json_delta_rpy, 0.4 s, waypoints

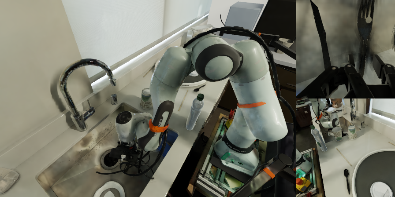R 440 309 17, 0 0 -100, 93 36 0, 36. Camera 138 558 824, 42 -59 -68, -81 -58 0

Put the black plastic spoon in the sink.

{"arm": {"position": {"x": -16.8, "y": -33.6, "z": 145.4}, "rotation": {"roll": 0.0, "pitch": 0.2, "yaw": -5.2}}}
